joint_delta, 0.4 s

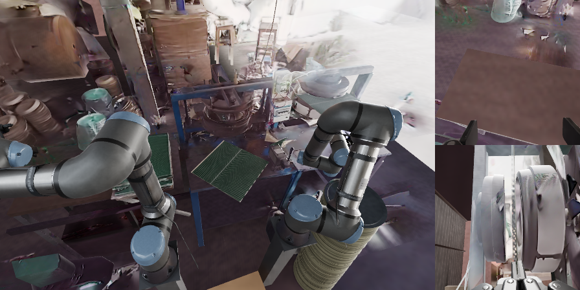R joints -125 -126 -128 73 101 90, 460 -740 279, 91 -42 0, 0 0 -100, 2. L joints -16 -93 -98 -60 61 53, 419 791 378, 55 14 -82, 26 -97 0, 88. Camera -334 135 1013, 70 -17 -69, -23 -97 0

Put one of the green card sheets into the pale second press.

R456432693375650500498
